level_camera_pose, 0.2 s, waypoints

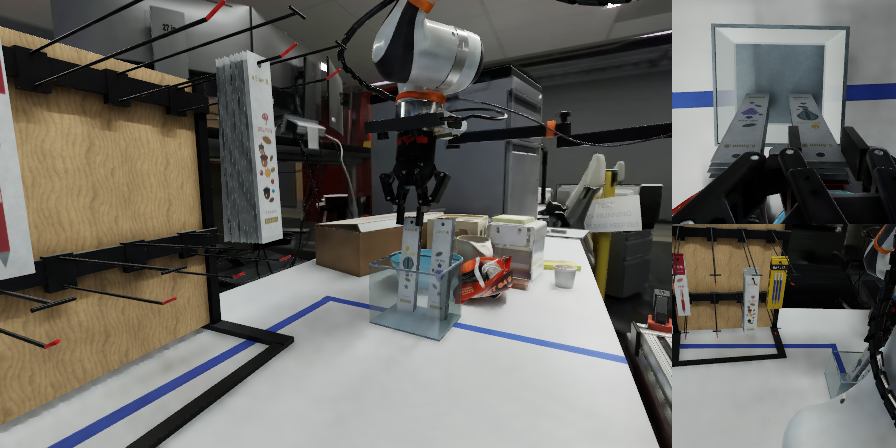R 140 82 649, -11 98 -15, -81 0 59, 33. Camera 267, 0 13 99, 100 2 0
R535521412489598485419500559033

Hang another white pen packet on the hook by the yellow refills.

R535517412489598485419500559000
